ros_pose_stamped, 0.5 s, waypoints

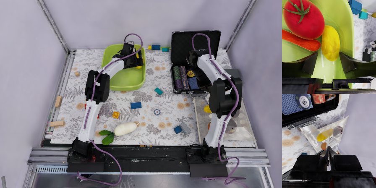R 315 -343 143, -4 -57 -82, -2 -82 57, 2. L 593 65 36, 66 -27 -70, -4 -94 33, 83. Camera -182 6 950, 51 2 -86, 1 -100 -2
right_pose: {position: {x: 0.3146, y: -0.3431, z: 0.1433}, orientation: {x: 0.954, y: -0.018, z: -0.018, w: 0.300}}
right_gripper: {position: 0.0017}
left_pose: {position: {x: 0.5926, y: 0.0651, z: 0.0355}, orientation: {x: 0.922, y: 0.040, z: 0.349, w: 0.164}}
left_gripper: {position: 0.0834}

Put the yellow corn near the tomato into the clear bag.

right_pose: {position: {x: 0.3146, y: -0.3434, z: 0.1433}, orientation: {x: 0.954, y: -0.019, z: -0.018, w: 0.299}}
right_gripper: {position: 0.0000}
left_pose: {position: {x: 0.5929, y: 0.0648, z: 0.0365}, orientation: {x: 0.921, y: 0.037, z: 0.350, w: 0.164}}
left_gripper: {position: 0.0442}
